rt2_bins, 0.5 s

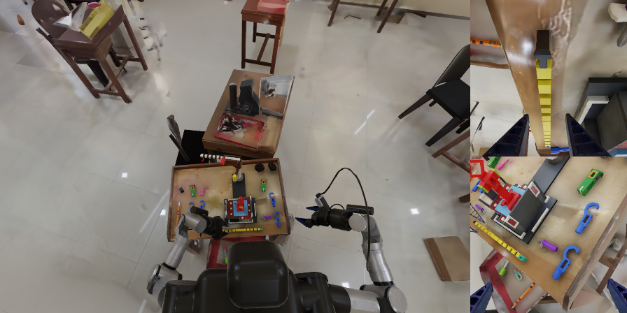R 341 -313 227, 41 66 -63, 57 -72 -39, 103. L 315 79 39, 1 -50 -87, 100 2 0, 36. Camera 51 19 1338, 50 -1 -87, -4 -100 -2

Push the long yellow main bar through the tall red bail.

0 128 128 128 128 128 128 0 128 121 116 128 128 128 165
